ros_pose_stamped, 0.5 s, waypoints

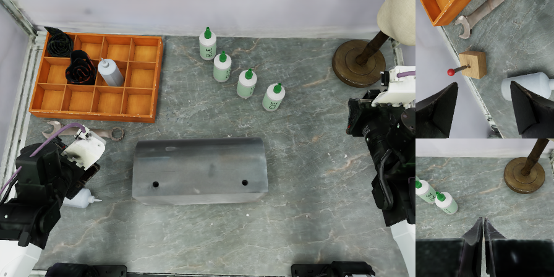R 378 -310 263, 93 -1 -36, -1 -100 1, 0. L 269 351 150, 64 17 -75, -47 -68 -56, 69. Camera 116 2 866, 29 0 -96, -1 -100 0
right_pose: {position: {x: 0.3780, y: -0.3097, z: 0.2627}, orientation: {x: 0.825, y: -0.003, z: 0.565, w: 0.005}}
right_gripper: {position: 0.0000}
left_pose: {position: {x: 0.2694, y: 0.3513, z: 0.1502}, orientation: {x: -0.872, y: 0.338, z: -0.285, w: 0.210}}
left_gripper: {position: 0.0686}

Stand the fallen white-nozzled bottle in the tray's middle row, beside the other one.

right_pose: {position: {x: 0.3781, y: -0.3096, z: 0.2628}, orientation: {x: 0.825, y: 0.000, z: 0.566, w: 0.003}}
left_pose: {position: {x: 0.1998, y: 0.3580, z: 0.1251}, orientation: {x: -0.803, y: 0.530, z: -0.204, w: 0.179}}
left_gripper: {position: 0.0697}
